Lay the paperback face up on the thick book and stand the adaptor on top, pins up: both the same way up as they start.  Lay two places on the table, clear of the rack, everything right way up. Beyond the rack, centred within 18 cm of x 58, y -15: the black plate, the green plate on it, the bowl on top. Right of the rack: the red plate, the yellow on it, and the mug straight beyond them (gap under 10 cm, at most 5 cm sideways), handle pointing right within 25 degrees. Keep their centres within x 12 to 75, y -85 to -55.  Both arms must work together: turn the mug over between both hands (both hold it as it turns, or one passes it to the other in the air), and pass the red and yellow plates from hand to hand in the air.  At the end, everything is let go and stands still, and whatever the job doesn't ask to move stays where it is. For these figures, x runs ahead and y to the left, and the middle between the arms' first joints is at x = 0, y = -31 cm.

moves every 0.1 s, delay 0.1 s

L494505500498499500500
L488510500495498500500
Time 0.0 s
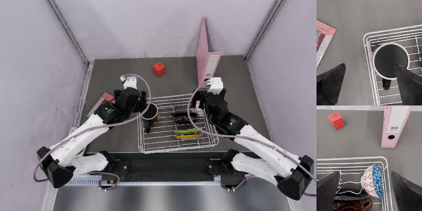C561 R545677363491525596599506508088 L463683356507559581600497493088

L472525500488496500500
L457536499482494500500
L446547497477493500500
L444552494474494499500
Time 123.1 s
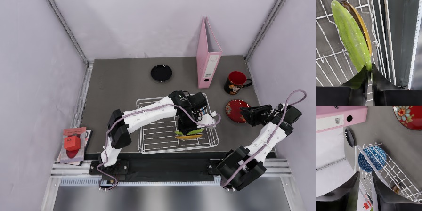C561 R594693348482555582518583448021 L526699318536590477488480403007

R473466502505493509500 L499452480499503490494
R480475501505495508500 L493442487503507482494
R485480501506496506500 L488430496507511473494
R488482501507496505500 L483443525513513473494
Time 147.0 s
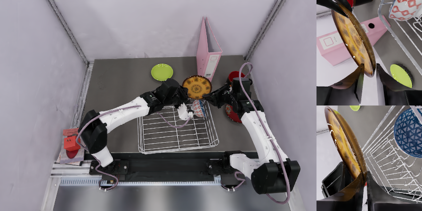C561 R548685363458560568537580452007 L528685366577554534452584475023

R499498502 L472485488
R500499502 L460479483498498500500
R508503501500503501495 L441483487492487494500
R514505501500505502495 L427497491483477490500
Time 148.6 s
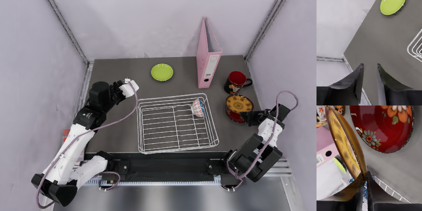C561 R606718352501573568497568427006 L452665364538537585558562447024

R511527506507499499495 L498524500489496500500
R502518508508497499495 L498523501490497501500
R500505509509497498495 L498522501491498502500
R499498508509498498495 L499522501491498502500
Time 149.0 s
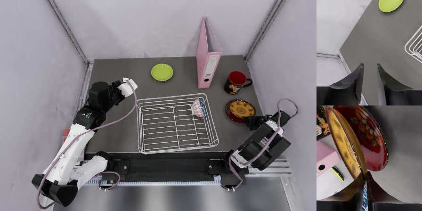C561 R612728351503574567495567426006 L451666364537539585561559447024

R498495507507498499495 L499520502492498502500
R496496505506498501495 L499516502493499501500
R495496504505498502495 L499510501496499501500
R495496504505498502495 L499503499
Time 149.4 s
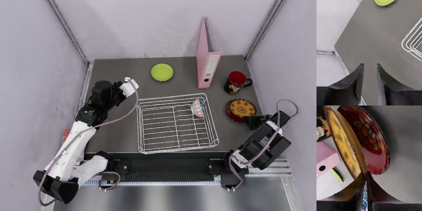C561 R613728352505572569497569428006 L451671365535545582561556444024

R495497503505498502495
R496498502503499502495
R497499501
hold
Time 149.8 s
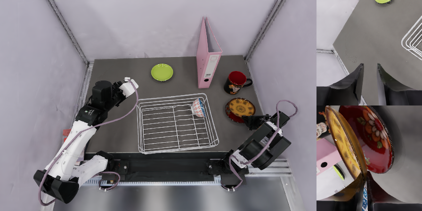C561 R611728353502570572497572430006 L450672365534546582561555443024

hold
hold
hold
hold
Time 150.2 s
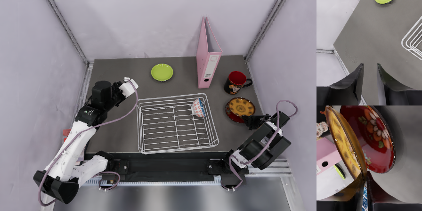C561 R611727353502569572497572431006 L450671364534546582561555444024

hold
hold
R500507500501499499495
R499514501503498499495
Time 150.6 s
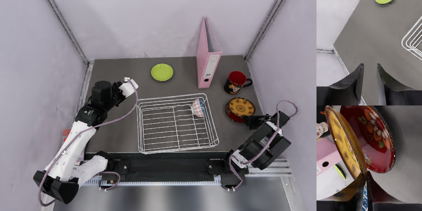C561 R611727353502569572497572431006 L450671364534546582561555444024

R498520501503498499495
R499523503504497499495
R501517504504497498495
R504511506504498497495
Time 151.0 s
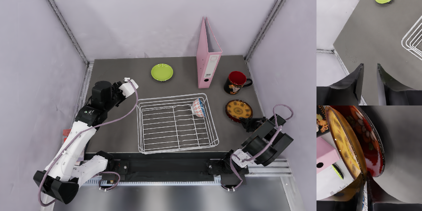C561 R610734353500569573496573432007 L450671364534546582561555444024

R504505505503498497495
R503504502501499497495
R502504501
R501503500
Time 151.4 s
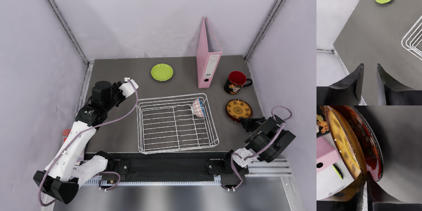C561 R610735354500566575498575434006 L450671364534546582561555444024

R501503500
R501503500
R501503500
R501503500
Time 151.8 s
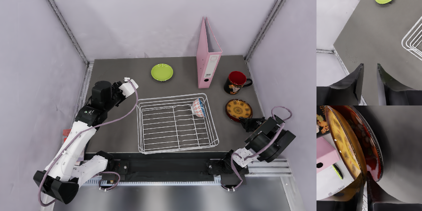C561 R610735354500566575498575434006 L450671364534546582561555444024

R500503499
R500503499
R500502498
R500502498
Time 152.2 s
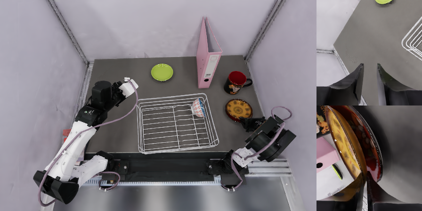C561 R611735354501565576499576435006 L450671364534545582561555444024

R500502498
R500502498499500501517
R499502498499500501517
R500502499494501501515
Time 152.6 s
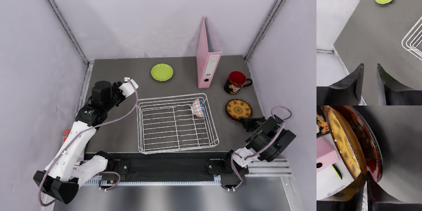C561 R611736354501565576500576435014 L450671364534545582561555444024

R499502500489501501500
R500493495486501501500
R501484489485501500500
R500473478488501500500
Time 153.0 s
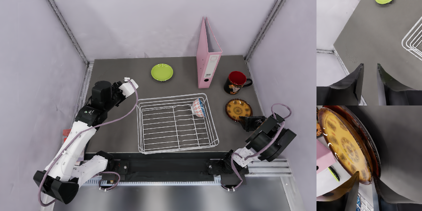C561 R611736354501571570499570429022 L450671364534545582561555444024

R499465472492500500500
R484459478497494500500
R469458487500487499500
R445459506504477499500
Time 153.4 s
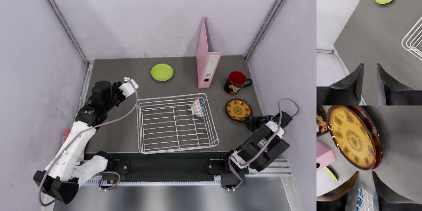C561 R612726348504575566502566425022 L450671364534545582561555444024

R430460520507469498500
R424459529509466497500
R427458531510467497500
R430456531512469495500
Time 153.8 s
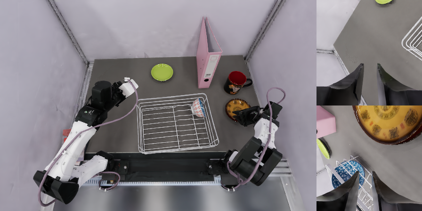C561 R592716354486571569528570434022 L450671364534545582561555444024

R431456531514471495500
R432465530516473495500
R436472531518475494500
R448485530517480494500
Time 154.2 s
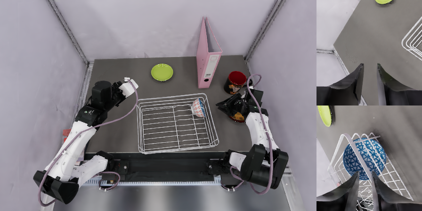C561 R569707363465564568552574457022 L450671364534545582561555444024

R459495529516484494500
R474499525513491496500
R484499519512494496500
R493498513509498497500
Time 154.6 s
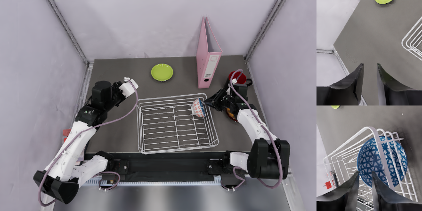C561 R555707369454559567561575476022 L450671364534545582561555444024

R497499508506499498500
R499498505504500499500
R499499503
hold
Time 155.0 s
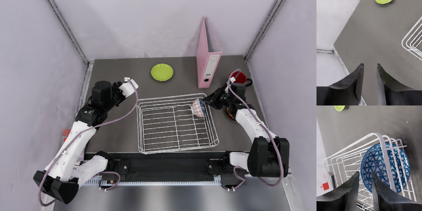C561 R554707371454556569563575481022 L450671364534545582561555444024

hold
hold
hold
hold
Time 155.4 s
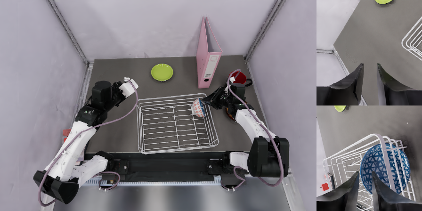C561 R554707371455555570563575481022 L450671364534545582561555444024

hold
hold
hold
R494502502500500499500
R488505503
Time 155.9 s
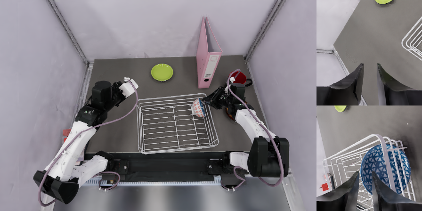C561 R554707371455555570563575482022 L450671364534545582561555444024

R483508505500500498500
R482511507
R486512508499503499500
R489511509500504500500
